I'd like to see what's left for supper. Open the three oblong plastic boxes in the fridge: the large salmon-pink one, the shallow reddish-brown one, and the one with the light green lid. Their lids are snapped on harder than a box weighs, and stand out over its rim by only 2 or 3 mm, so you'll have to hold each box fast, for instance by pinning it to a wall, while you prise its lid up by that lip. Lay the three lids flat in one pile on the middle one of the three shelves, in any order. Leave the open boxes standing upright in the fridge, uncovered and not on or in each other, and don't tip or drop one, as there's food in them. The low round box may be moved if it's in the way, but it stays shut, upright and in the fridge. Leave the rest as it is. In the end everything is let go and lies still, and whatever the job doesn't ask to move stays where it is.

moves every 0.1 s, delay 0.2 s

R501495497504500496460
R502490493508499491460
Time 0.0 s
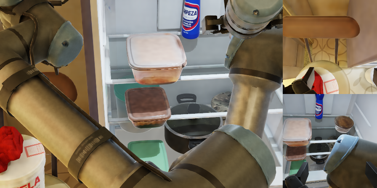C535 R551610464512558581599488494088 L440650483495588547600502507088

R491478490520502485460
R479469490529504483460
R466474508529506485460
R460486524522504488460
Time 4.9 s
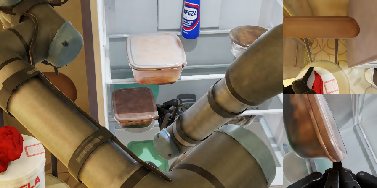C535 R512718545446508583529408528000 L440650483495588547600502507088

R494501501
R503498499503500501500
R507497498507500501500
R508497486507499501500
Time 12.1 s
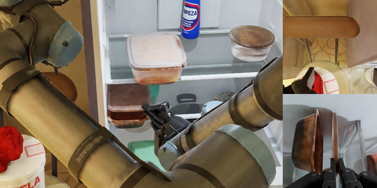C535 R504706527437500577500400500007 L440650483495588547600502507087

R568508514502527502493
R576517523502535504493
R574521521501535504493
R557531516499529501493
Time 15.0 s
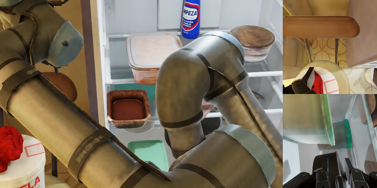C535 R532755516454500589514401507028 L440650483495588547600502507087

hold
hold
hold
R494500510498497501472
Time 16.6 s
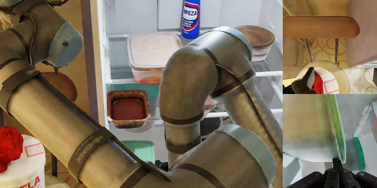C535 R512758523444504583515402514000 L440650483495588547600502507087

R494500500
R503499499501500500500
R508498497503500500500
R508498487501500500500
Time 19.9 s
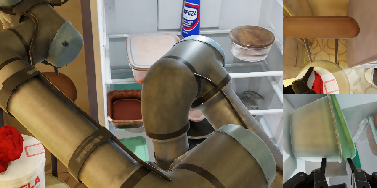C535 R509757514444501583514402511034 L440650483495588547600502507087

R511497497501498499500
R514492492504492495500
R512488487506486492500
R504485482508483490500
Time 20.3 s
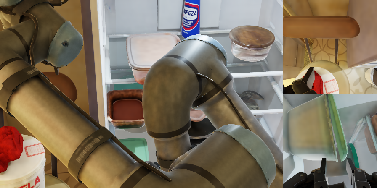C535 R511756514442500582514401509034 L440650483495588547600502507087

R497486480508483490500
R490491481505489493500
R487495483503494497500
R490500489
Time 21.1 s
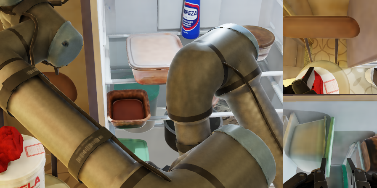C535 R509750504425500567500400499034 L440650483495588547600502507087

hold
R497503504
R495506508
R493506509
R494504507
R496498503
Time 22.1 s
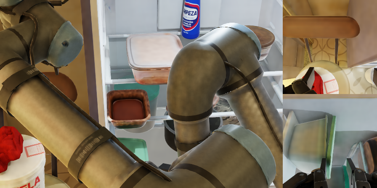C535 R507751507425500567500400500034 L440650483495588547600502507087

R497493504
R492495508
R489495510
R491497508
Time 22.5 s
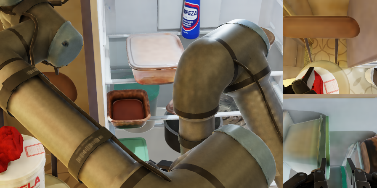C535 R506748508425500567500400500034 L440650483495588547600502507087

R496498503
hold
hold
R501500500500500500466
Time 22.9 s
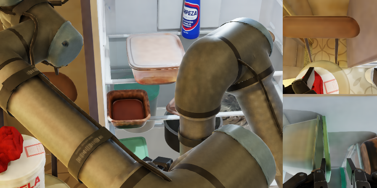C535 R503747510425500567500400500034 L440650483495588547600502507087

R502500500500500500466
R502500500500500500468
R501500500500500500483
R500500500500500500493
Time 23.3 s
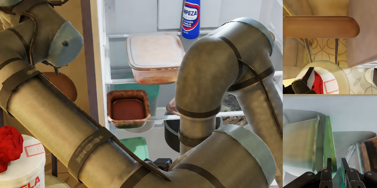C535 R504747510425500567500400500012 L440650483495588547600502507087

R500500500500500500493
R512497494500500500493
R523494488
R542485479
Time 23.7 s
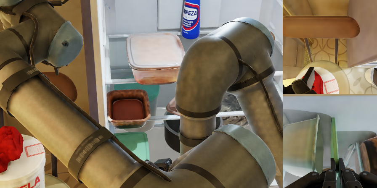C535 R504747510425500567500400500007 L440650483495588547600502507087

R551479475501501500493
R561476469502502500493
R563479467503503500493
R555472468502504499493
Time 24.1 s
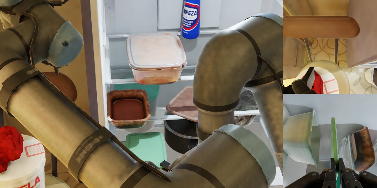C535 R519741503426500567500400499007 L440650483495588547600502507087

R546464471501504498493
R526455484500503499493
R514456495
R507457524499504500493
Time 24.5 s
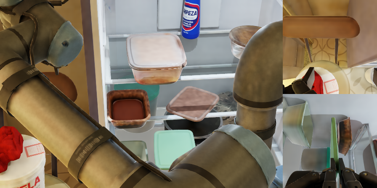C535 R539730492429499570498400497007 L440650483495588547600502507087

R510460546499508501493
R515474566499511501493
R519489570500511502493
R523505569500510501493
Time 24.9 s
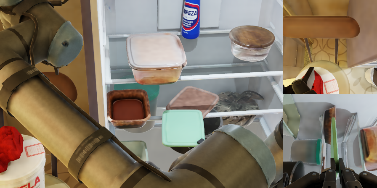C535 R543715502434500575498400498007 L440650483495588547600502507087

R524510565500509501493
R522513553499507501493
R519512544498506501493
R511513527499503500493
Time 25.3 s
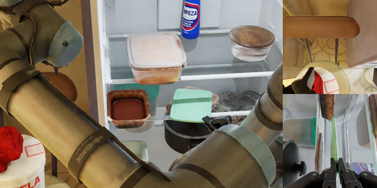C535 R550716526444499583499400498007 L440650483495588547600502507087

R505515517
R501511507
R500505504
hold
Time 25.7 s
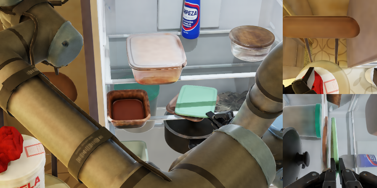C535 R553721536447500585500400500007 L440650483495588547600502507087

hold
R500501500499500500521
R500501500499500500521
R500501500500500500521
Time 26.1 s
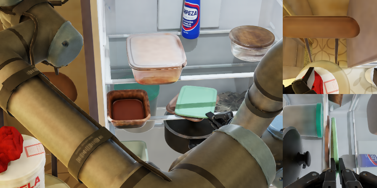C535 R553721537447500585499400500007 L440650483495588547600502507087

R500499501501500500510
hold
hold
hold
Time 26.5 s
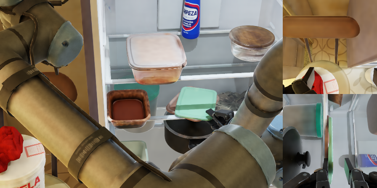C535 R553721537447500585500400499028 L440650483495588547600502507087

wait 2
R506498483500505501500
R511496466500510501500
R504471473496509505500
R494448495494504508500
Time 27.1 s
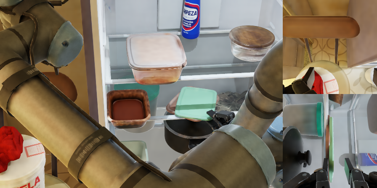C535 R555721534450500586500400500028 L440650483495588547600502507087

R485425509493499510500
R484422506493498509500
R483420508492497509500
R484422511492496509500
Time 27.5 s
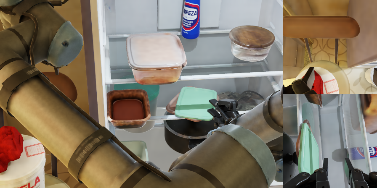C535 R553703530454503589509401508028 L440650483495588547600502507087

R483443526493497508500
R482462539495499506500
R483484539497501504500
R486489531499502502500
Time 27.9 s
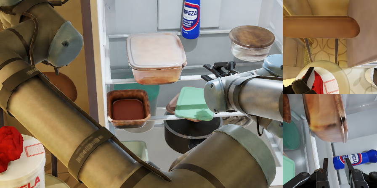C535 R547678536450506586518403518028 L440650483495588547600502507087

R493496515
R497498507
hold
hold
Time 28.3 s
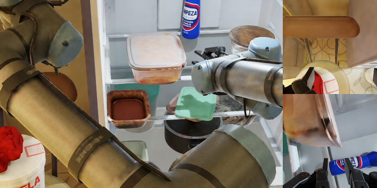C535 R542674546451507587521404519028 L440650483495588547600502507087

R495502510499500500472
R490503519499500500472
R486502525500500500473
R488502523500500500489
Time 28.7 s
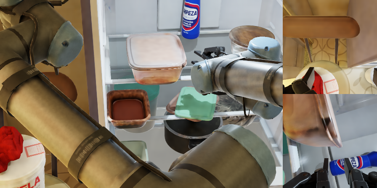C535 R541675548452507587521404520019 L440650483495588547600502507087

R487501514
R486501506
R475500499501500500500
R466500499
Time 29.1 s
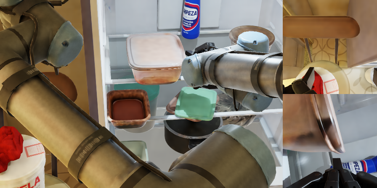C535 R536675555452508587521404520000 L440650483495588547600502507087

R459500498502500501500
R460501498
R469500499502500500500
R477501499
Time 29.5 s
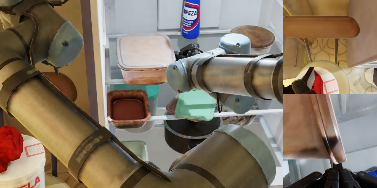C535 R524675554452506587521404518000 L440650483495588547600502507087

R489499500
R494499500
R503498498504500501500
R508497495507500501500
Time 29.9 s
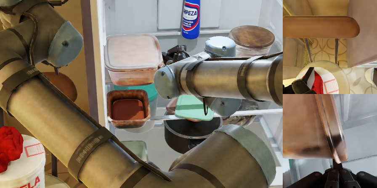C535 R517675553452505587521404517000 L440650483495588547600502507087

R509498475508500501500
R507496458508500500500
R501498457507500500500
R498500470507500500500
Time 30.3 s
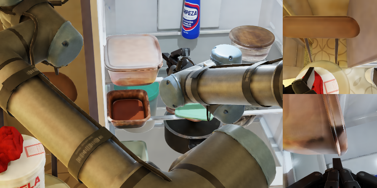C535 R519675548452498587522403510000 L440650483495588547600502507087

R494503487504500500500
R494502494
R493501500
R493501500
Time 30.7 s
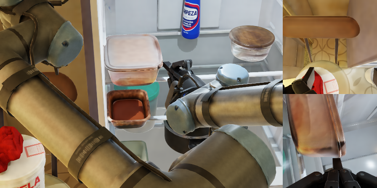C535 R519675538452491587522403503000 L440650483495588547600502507087

R495497500
R497493500
R497493499
R497495499
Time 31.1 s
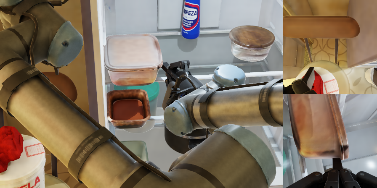C535 R518675538452492587522403503000 L440650483495588547600502507087

R497496499
R497497500
R497497500
R497497500
R497497499
R497498499
R497498499
R497498500
R497498500
R497498499
R497498499
R497497499500499500534
R497497499500499500534
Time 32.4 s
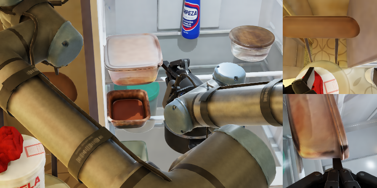C535 R518674538452492587522403503000 L440650483495588547600502507087

R497496499500499501533
R496496500501499501520
R496496500501499501508
R497497500
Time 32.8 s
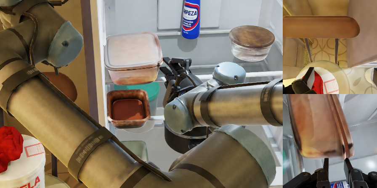C535 R518674538452492587522403504030 L440650483495588547600502507087

R503496499
R510496498501498499500
R513489488502493491500
R512485478503488482500
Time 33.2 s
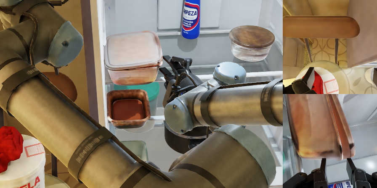C535 R518674538451492587522403503034 L440650483495588547600502507087

R500482472503487482500
R489487473503490486500
R483493479502495493500
R483496484501498497500
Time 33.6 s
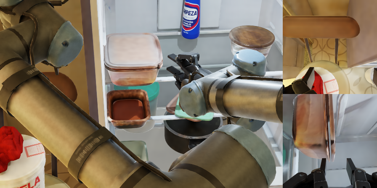C535 R521669531440499580504400501034 L440650483495588547600502507087

R490499493
R495500497
hold
hold
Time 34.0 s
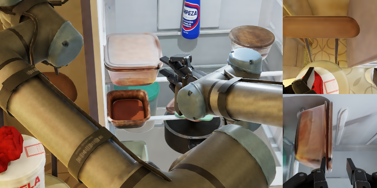C535 R516668525437500578500400500034 L440650483495588547600502507087

hold
R497500503
R494501506
R492501508
R494501507
R496495505
R498490502
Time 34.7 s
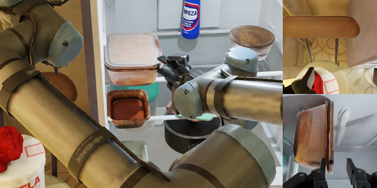C535 R514668527437500578500400500034 L440650483495588547600502507087

R498488503
R497491503
R494493509
R491495512
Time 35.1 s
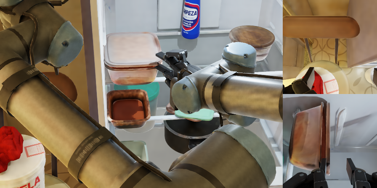C535 R513666528437500578500400500034 L440650483495588547600502507087

R493497510
R497499503
hold
hold
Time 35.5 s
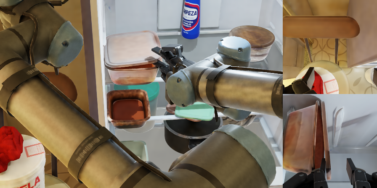C535 R511664532437500578500400500034 L440650483495588547600502507087

R501503500500500500466
R502506500500500500466
R502506500500500500468
R501504500500500500483
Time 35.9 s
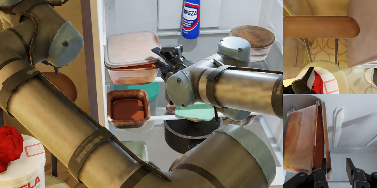C535 R511664532437500578500400500025 L440650483495588547600502507087

R501501500500500500493
R500501500500500500493
R500501500500500500493
hold
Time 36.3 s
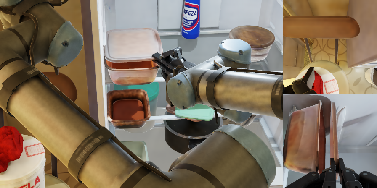C535 R511665532437500578500400500007 L440650483495588547600502507087

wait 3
R514497493
R528494486
R549484474497504498493
R559478468494507497493
R565474457491509497493
R564477453491508498493
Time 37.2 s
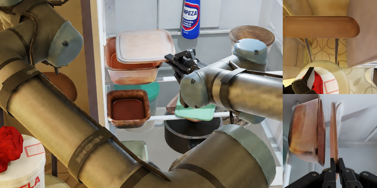C535 R523663526439503579498400503007 L440650483495588547600502507087

R559484444490506498493
R556490440490505499493
R544508435491502499493
R537522434492501500493
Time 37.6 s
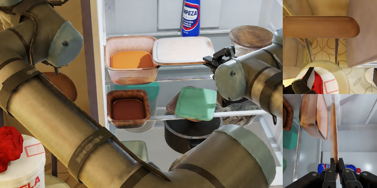C535 R546656509447515584495401515007 L440650483495588547600502507087

R518549449494498500493
R505564464496496500493
R494578489499496499493
R492578503
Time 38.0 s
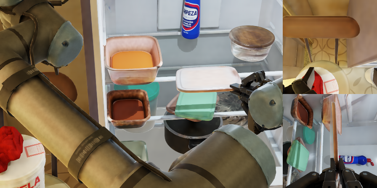C535 R558667488448524582495403525007 L440650483495588547600502507087

R492571529503502499493
R494562545505505500493
R499544566508507501493
R500532574510506503493
